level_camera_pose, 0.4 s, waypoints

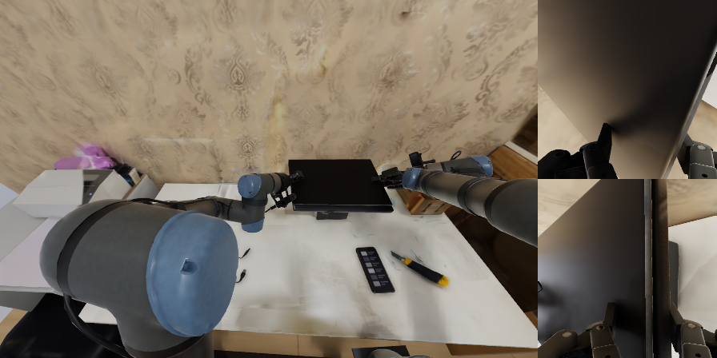R 445 569 545, -77 54 34, 59 80 7, 43. L 102 563 562, 60 54 59, -71 70 8, 53. Camera 753, -3 70 72, 100 4 0
R611642386423554534559580507043 L525641391560554559429570508053

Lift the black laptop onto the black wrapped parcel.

R611645386422554534559581507015 L526643391561554559429570509026
